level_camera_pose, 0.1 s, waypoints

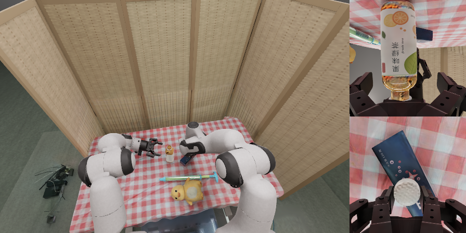R 106 1057 617, 1 100 -2, -32 2 95, 33. L -114 1003 623, 96 28 -7, 8 -3 100, 85. Camera 1131, -1 72 69, 100 1 0
R526764404501600498468502595033 L471751406596528493508497600085

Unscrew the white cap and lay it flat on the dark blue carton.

R525767406500600500468500595000 L470750404595531490511500599085
